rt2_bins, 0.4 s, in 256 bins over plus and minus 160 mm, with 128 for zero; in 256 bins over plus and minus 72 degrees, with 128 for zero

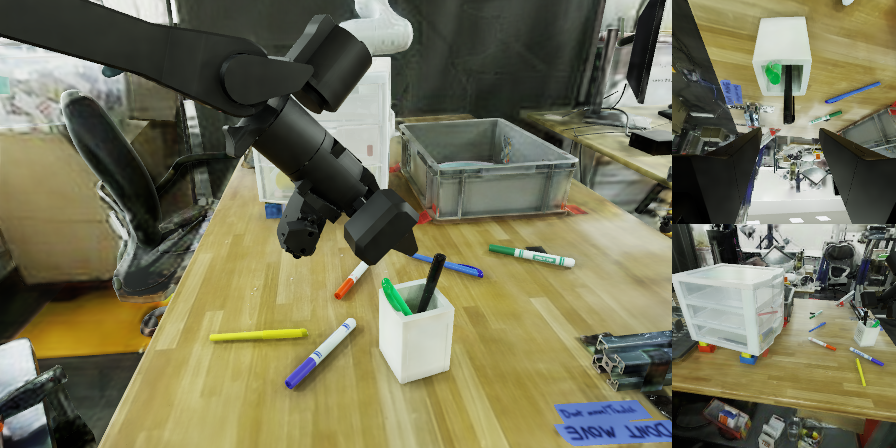R 554 -81 182, 61 -27 -75, 41 91 0, 53. Camera 249 -357 401, 56 70 -45, 77 -64 -5

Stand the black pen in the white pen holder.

0 122 130 141 128 128 128 85
